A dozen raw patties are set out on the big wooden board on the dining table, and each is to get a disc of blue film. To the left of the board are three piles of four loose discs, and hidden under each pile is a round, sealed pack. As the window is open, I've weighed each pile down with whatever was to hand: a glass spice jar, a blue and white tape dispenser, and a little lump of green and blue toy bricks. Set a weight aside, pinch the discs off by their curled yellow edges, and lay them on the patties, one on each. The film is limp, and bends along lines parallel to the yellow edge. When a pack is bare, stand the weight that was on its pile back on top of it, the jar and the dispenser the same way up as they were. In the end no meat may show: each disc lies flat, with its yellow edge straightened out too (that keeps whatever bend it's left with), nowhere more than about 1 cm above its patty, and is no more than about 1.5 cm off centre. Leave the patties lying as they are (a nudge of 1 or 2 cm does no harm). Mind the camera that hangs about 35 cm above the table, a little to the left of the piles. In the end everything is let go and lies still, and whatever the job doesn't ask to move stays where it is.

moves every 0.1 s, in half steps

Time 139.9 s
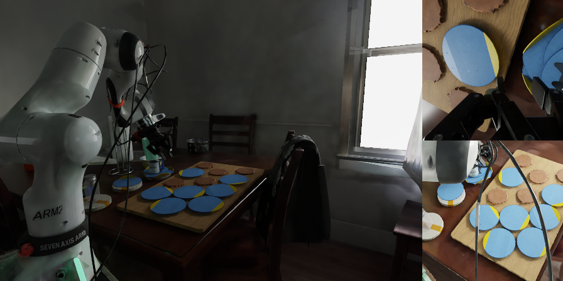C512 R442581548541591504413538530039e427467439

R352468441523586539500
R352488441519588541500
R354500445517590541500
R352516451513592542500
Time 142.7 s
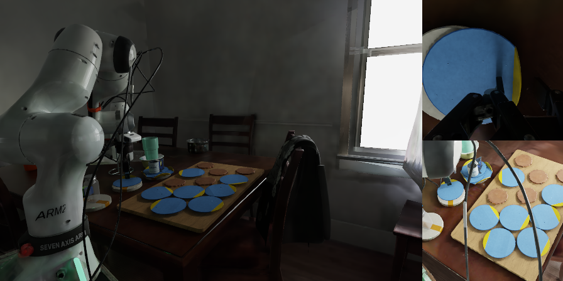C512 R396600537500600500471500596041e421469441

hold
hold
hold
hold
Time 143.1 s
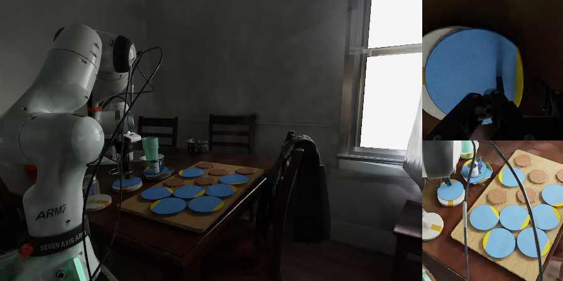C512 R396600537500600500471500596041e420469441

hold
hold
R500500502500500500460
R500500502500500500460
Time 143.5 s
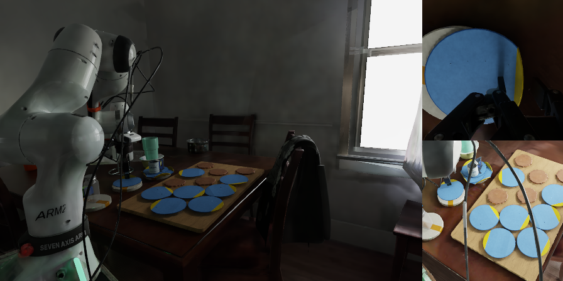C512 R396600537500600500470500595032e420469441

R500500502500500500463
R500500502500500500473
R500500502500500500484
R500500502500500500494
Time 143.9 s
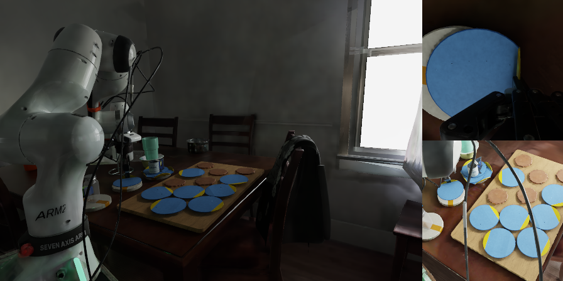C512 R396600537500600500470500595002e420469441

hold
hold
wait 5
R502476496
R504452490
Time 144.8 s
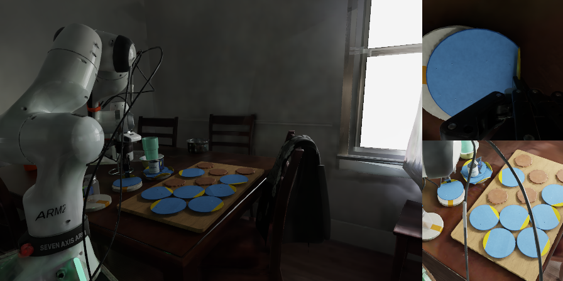C512 R396599537500600500470500596002e420468440

R507410474
R511378458
R518356435500502502498
R525346417500506502498
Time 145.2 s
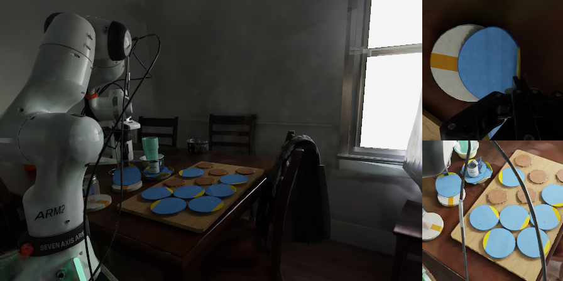C512 R397583534499600500471500596002e420460432

R547370402496530506498
R565396394492554508498
R577440399486574510498
R581474411482586513498
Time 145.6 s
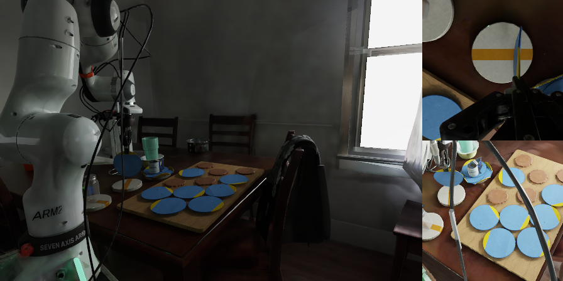C512 R405566521493600495495504600002e420449417

R580496421480594513498
R578508431478596511498
R578508435474598509498
R576506438472598507498
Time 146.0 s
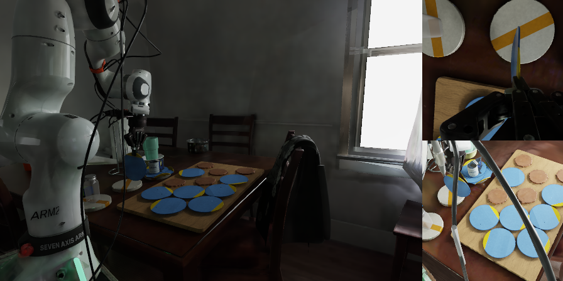C512 R417567511483598489539517590002e422447412

R576504442470598505498
R576502442468596505498
R583510461470582503498
R589518481474568501498
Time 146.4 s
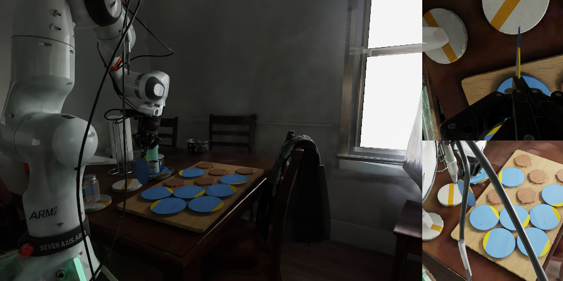C512 R428567503473595483572531563002e425447411

R582528507480546503498
R571538530486528506498
R570546552486516512498
R576552562486510514498
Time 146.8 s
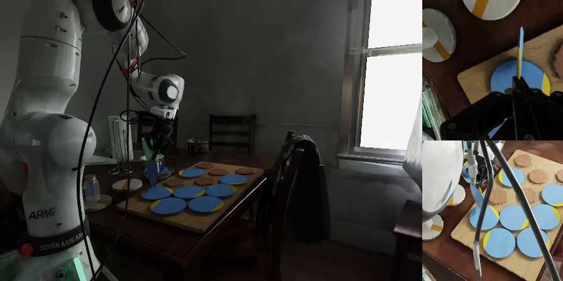C512 R439570504468593480578537550002e431450416

R586556571487508518498
R596560573487504518498
R598566573487504518498
R596570571487502518498
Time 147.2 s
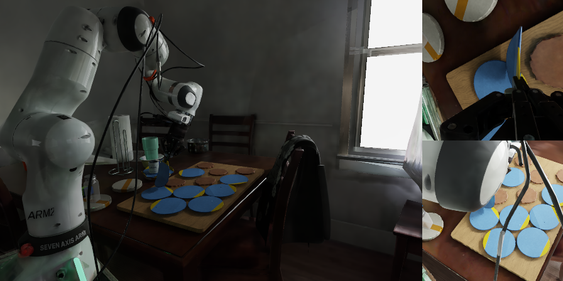C512 R450576511459588476575547546002e440461427

R584574563489502516498
R576576558490500512498
R564570548492500508498
R555562540
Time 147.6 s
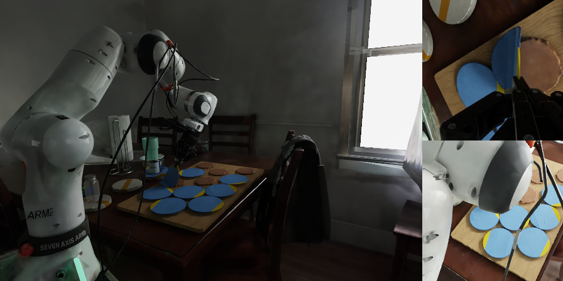C512 R458583517453584473571555544002e448474436

R547550531
R541540523
R534530515
R528524507498500494498
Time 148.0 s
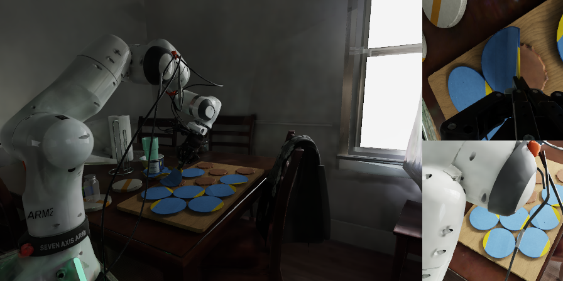C512 R460587521451583473570556544002e451480439

R526522503498500494498
R524522499498500494498
R524522499498500494498
R524522499498500494498
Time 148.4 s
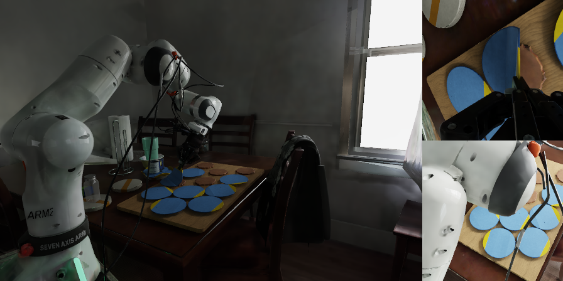C512 R461587521452583472571556544002e451480440

R522520499498500494498
R516516499
R510510502
R504504504
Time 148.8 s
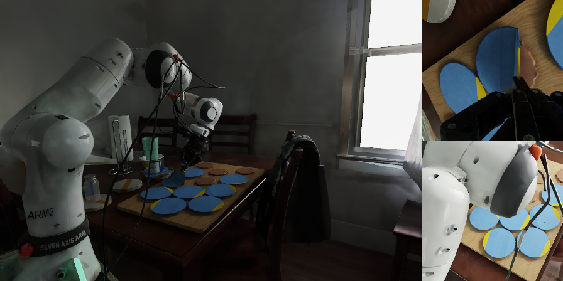C512 R464589521453584471571555544002e452482440

hold
hold
hold
hold
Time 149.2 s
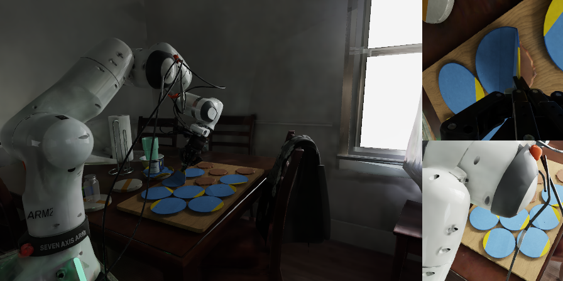C512 R464589521453584472572555544002e452482440

hold
hold
hold
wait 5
R500508498
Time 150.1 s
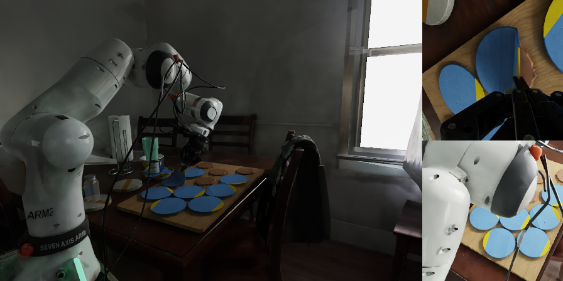C512 R464589521453584472572554543002e452482440

R502518498
R500518498500500500516
R500516498498500500516
R500512496498500500513
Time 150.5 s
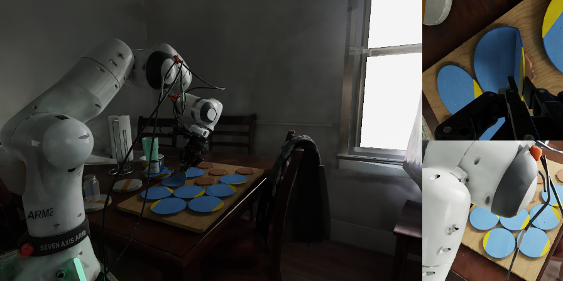C512 R464590521454584472572554543016e452483441

R500510498
R500508498
R502506498
R502506500
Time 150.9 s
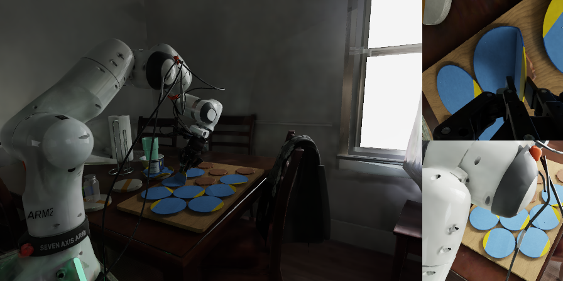C512 R464591521454584472572554543018e452483441

R502504500
hold
hold
hold
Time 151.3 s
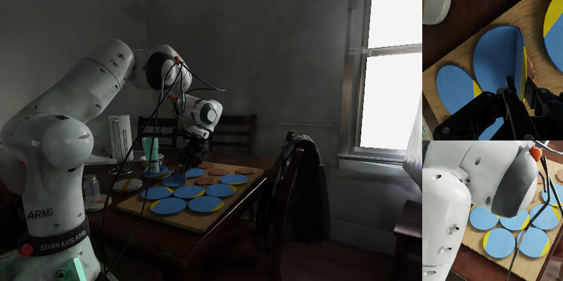C512 R464591521453584471572555543018e452483441

R510478508502500500524
R519456515502498500524
R480446509510488496539
R436442494518478493529
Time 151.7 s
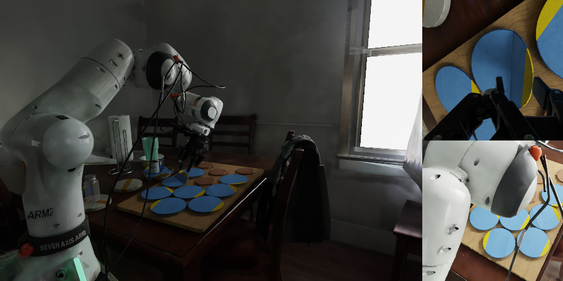C512 R464588524455585474572552545045e451481440

R383458474524468491521
R346474455526464489511
R330488433526460487500
R329496419526460485500
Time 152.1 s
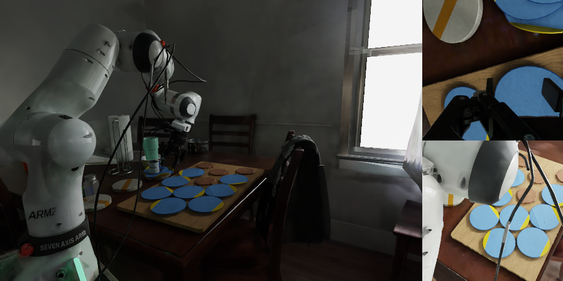C512 R443586525463590479566542562061e441469436

R337500413525458483500
R343498413525458481500
R347498415525458481500
R349498419525458481500
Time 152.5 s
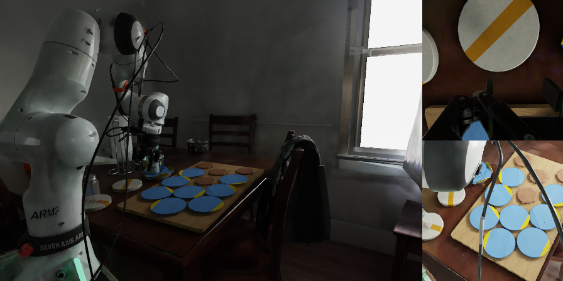C512 R417588518474595484556528578061e430458429

R353498423523458481505
R356498427523460479505
R358498431521460479505
R358498435519462477500
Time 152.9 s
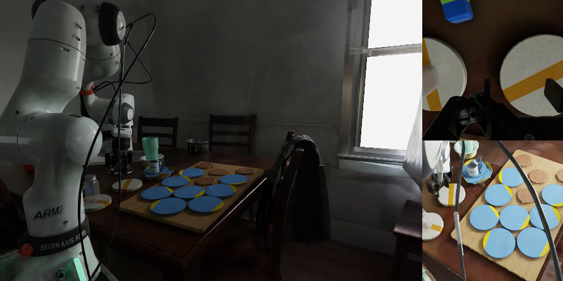C512 R392589511486599491539514591066e419453424

R358500437519464477500
R358500441517464477500
R386498450513470482500
R415496461512478486500
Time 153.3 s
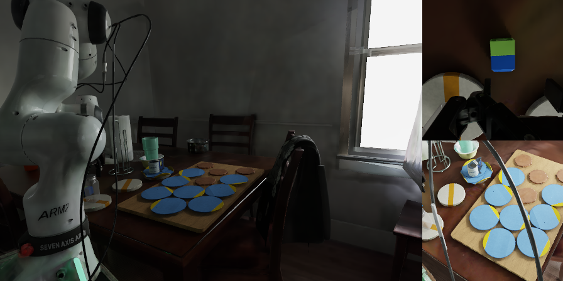C512 R369591504497600497522503598066e411452422

R461494475508488490500
R496492486506494494500
R514492492
R518492491
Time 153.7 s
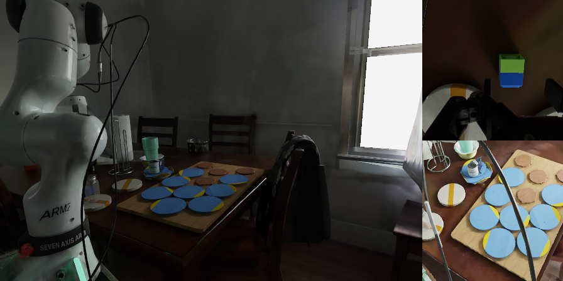C512 R365591503499600499518501598066e408452421

R516492491
R516492489
R514492490
R510494492
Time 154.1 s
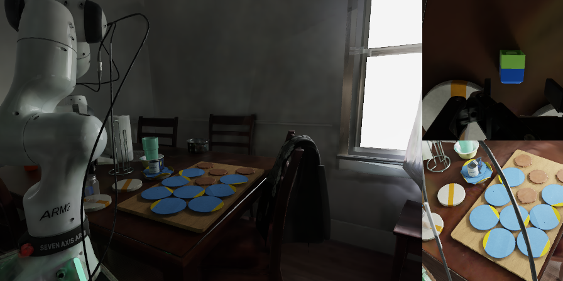C512 R366590502500600500518500598066e408451420

R506496496
hold
hold
hold
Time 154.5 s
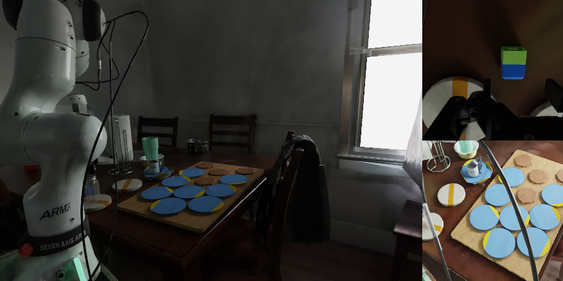C512 R367590501500600500518500598066e408450419

hold
hold
hold
hold
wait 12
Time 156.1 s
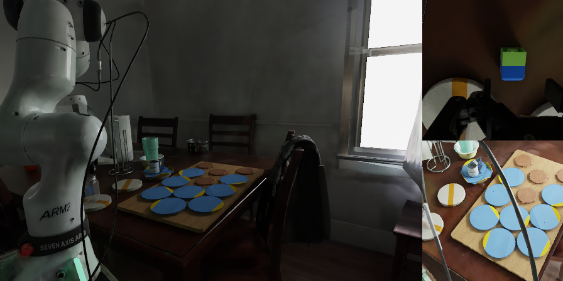C512 R367590501500600500518500598066e408451420

hold
hold
R492514500
R482528503498502500500
R482554503
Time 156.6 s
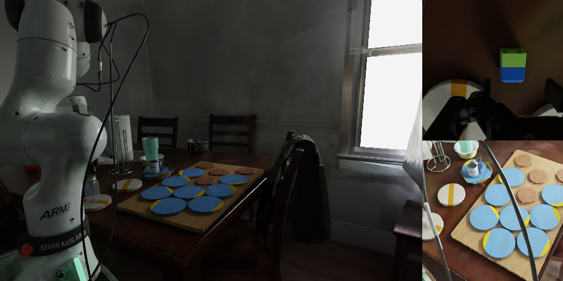C512 R366592502500600500518500598066e408452421

R482576503
R488576502
R494570502
R498544506
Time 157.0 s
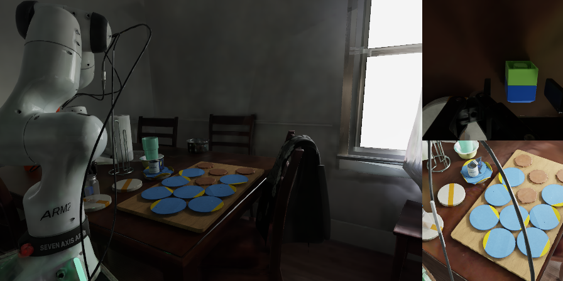C512 R364602501499600499519501598066e408456428

R498522506
R498506506
R500498506
R500496504
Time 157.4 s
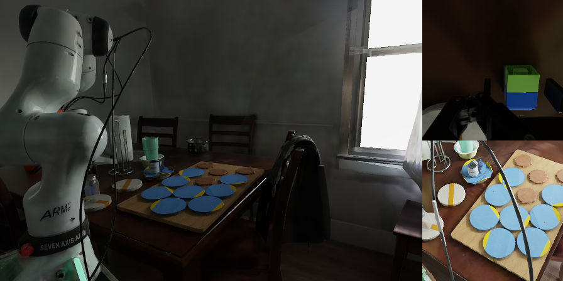C512 R364604502499600499519501598066e408458430

hold
hold
hold
hold
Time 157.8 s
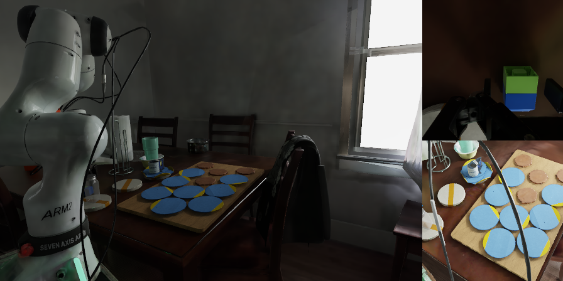C512 R364604502500600499519501598066e407458430

R504496498
R504496498
R502496498
R502496498500500500460
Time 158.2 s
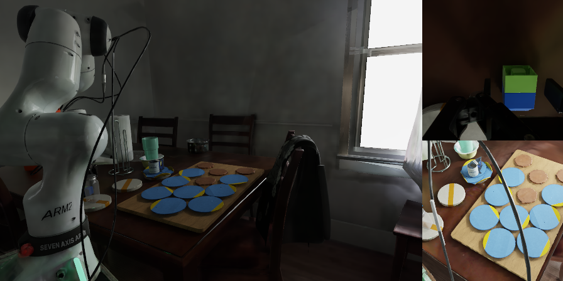C512 R364604502500600500519500598065e407458430

R502496496500500500460
R502498496500500500460
R502500496500500500460
R502500494500500500460
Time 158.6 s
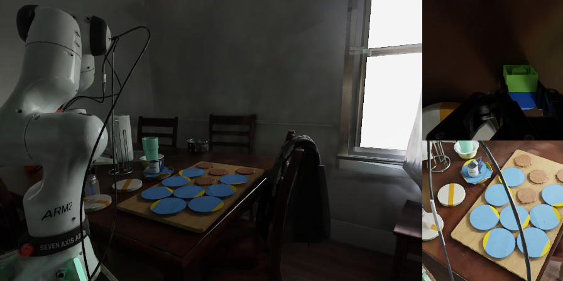C512 R364604503500600500519500598032e407458430

R502500494500500500468
R500502494500500500468
R500502496500500500468
hold
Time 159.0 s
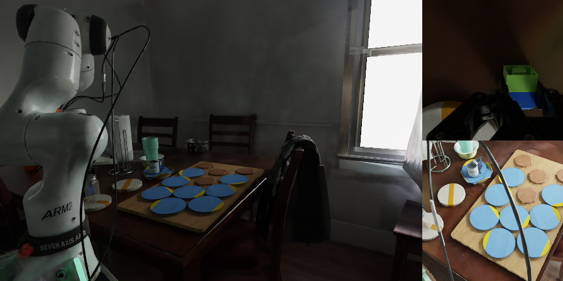C512 R364604502500600500519500598032e407457429

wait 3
R500476500
R500450500
R535430517
R569418530
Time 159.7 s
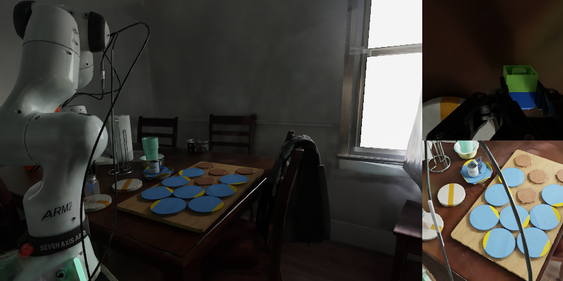C512 R366599504500600502520498598032e408455427

R614434546
R642458557494498500490
R654480563494498502490
R652492569492496502490
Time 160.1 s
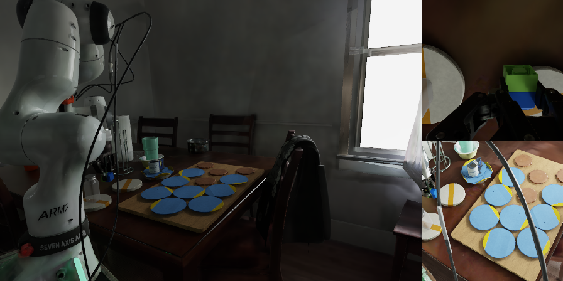C512 R387592512502600503521496598032e414453423

R620514560492496504490
R588536553492496504490
R539552535492496506490
R509560524492496506490
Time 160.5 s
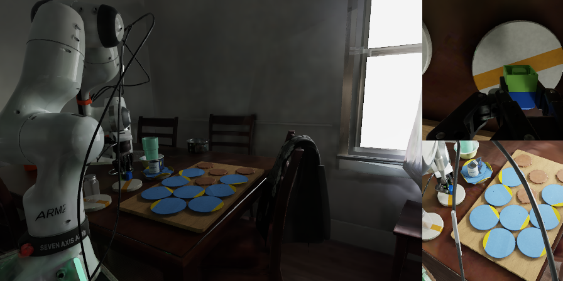C512 R402594518503600502521498598032e418455426

R495546518494494506490
R493530520496494506490
R495516520498494504490
R497508522498496504490
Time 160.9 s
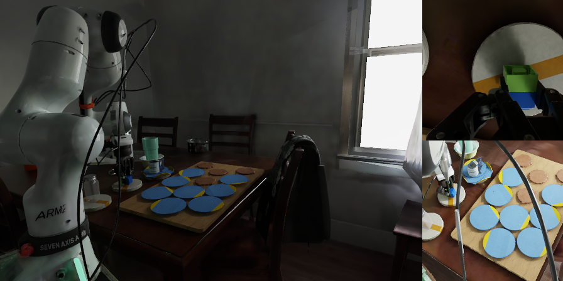C512 R402598518502600500521499598032e419457429

R497506520
R497506518
R496508514
R498508508
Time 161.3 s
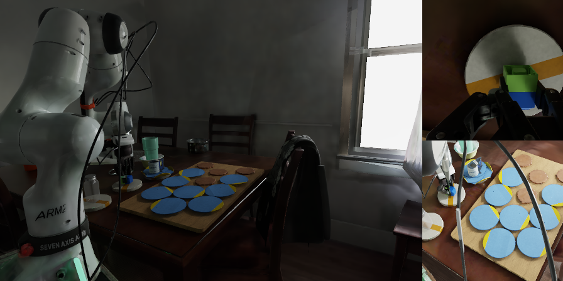C512 R401599520501600501519499598032e419458431

R498506502
hold
R500498494
R500496494
